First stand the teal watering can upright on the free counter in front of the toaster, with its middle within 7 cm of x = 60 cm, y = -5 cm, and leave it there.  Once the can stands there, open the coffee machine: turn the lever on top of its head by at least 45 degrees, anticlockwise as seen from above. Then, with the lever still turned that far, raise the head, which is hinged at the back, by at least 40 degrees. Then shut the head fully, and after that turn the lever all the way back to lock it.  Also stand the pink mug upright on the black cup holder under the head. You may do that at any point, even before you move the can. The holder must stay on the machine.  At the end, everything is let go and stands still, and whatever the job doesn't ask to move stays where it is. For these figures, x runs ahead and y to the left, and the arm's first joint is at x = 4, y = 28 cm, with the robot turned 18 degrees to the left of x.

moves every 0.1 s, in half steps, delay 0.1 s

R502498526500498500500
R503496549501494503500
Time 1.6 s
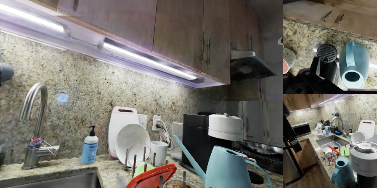C492 R623482329507598519426517435088e696401226

R506494597501490504500
R511492638501486504500
R519494673501482504500
R521500692501480503500
R525508700501480503500
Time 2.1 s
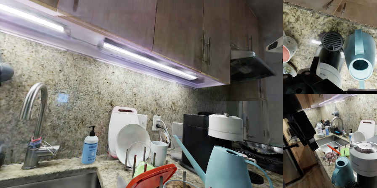C492 R624481345499598520429514431088e692397235

R526514702501478503500
R527522700501478504500
R524528697500478506500
R525540693499476508500
R526548692499476508500
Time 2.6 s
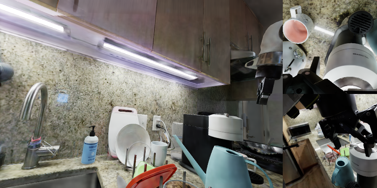C492 R631485378492598520437511423088e679392257

R533562688499476508489
R539572683502478507489
R546590675502478507481
R553604667504478508490
R560622650503478509480
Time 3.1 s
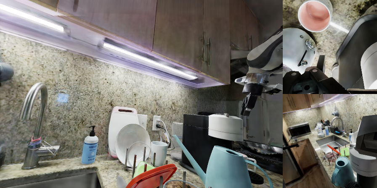C492 R638498407481597518447505415071e662397283

R563634634501480511488
R558644612499482510484
R552650593498482512494
R538640571498486512495
R526628557500488513500
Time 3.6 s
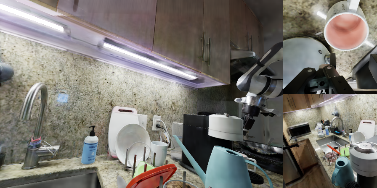C492 R651524425475595516455502411049e655412307

R509596543501490511500
R496568537501492509500
R490532530504496506500
R489508528504496506500
R491494522505498504500
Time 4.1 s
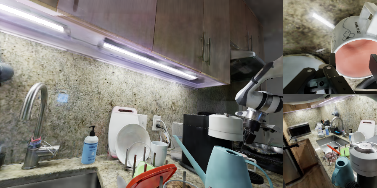C492 R654542429471595512458499409049e656423318

R496490520505498504500
R497492516505498504500
R498494514
R498496512
R499498508
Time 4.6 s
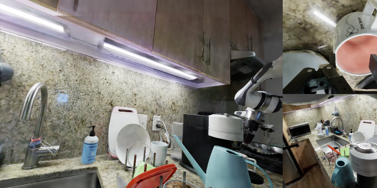C492 R653541431470594513459500409049e656423319

R500500506
R499502504
hold
hold
hold
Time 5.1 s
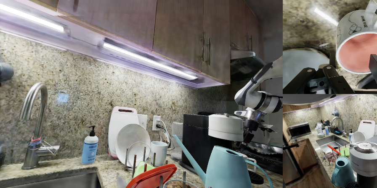C492 R653541432469594514459500409049e656424319

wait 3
R501506509500506500500
R500512519500512500500
R495530528500514500500
R491544533498516499500
R486554531498514499500
R484558529498512499500
